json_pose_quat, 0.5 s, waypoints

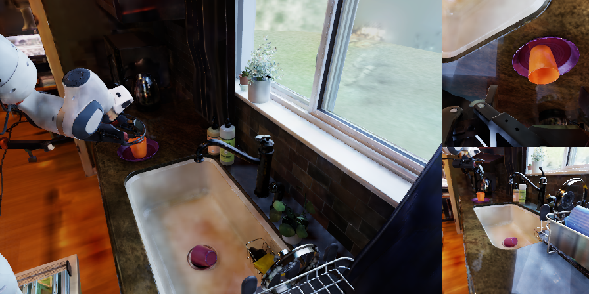R 346 508 217, 31 49 -81, -84 54 1, 89. Camera 286 -447 726, 35 77 -54, 91 -41 0
{"arm": {"position": [0.346, 0.508, 0.217], "rotation": [0.266, -0.453, 0.837, 0.150], "gripper": 0.089}}

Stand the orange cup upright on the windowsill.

{"arm": {"position": [0.375, 0.645, 0.082], "rotation": [0.329, -0.467, 0.798, 0.193]}}
